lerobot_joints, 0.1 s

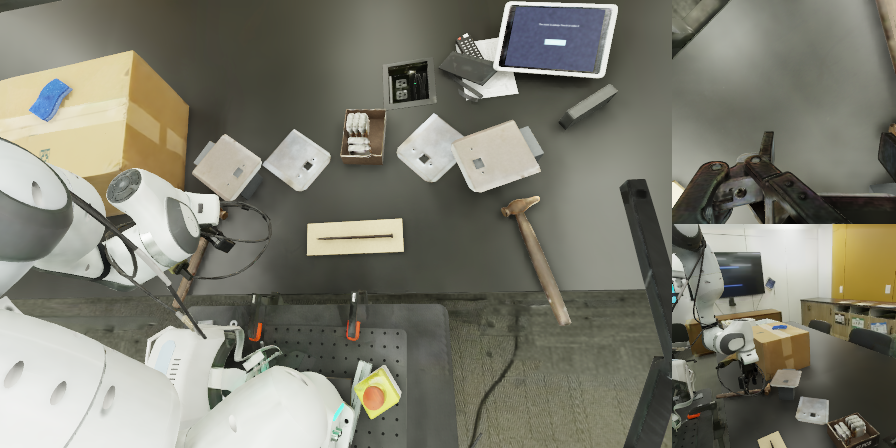R joints 41 32 -3 -140 10 172 68, 368 272 114, 1 0 -100, 64 77 1, 77. Camera 147 -203 954, 28 20 -94, 3 -98 -20
{"j1.pos": 41.2, "j2.pos": 32.1, "j3.pos": -3.3, "j4.pos": -139.9, "j5.pos": 9.7, "j6.pos": 172.3, "j7.pos": 68.3, "grip.pos": 87}

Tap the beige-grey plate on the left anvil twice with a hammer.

{"j1.pos": 46.1, "j2.pos": 36.8, "j3.pos": -4.5, "j4.pos": -131.9, "j5.pos": 7.6, "j6.pos": 167.6, "j7.pos": 69.4, "grip.pos": 86}
